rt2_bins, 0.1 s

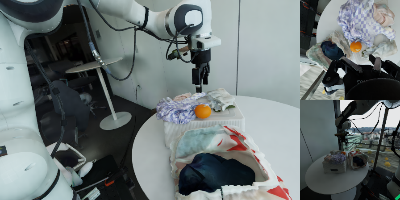R 625 51 307, -1 0 -100, 89 46 -1, 88. Camera 188 -392 556, 36 85 -40, 87 -46 -20

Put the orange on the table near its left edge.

0 128 129 116 128 128 128 0
